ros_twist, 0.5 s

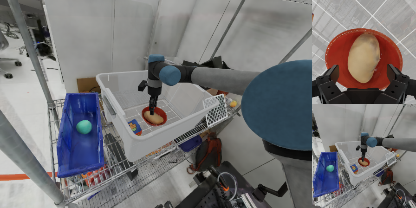R 751 -17 94, -24 -9 -97, 70 -71 -11, 81. Camera 370 371 571, 55 -56 -62, -53 -81 26

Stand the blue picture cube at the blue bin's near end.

twist: {linear: {x: -0.005, y: 0.019, z: 0.004}, angular: {x: 0.06, y: -0.02, z: 0.11}}
gripper: {position: 0.081}
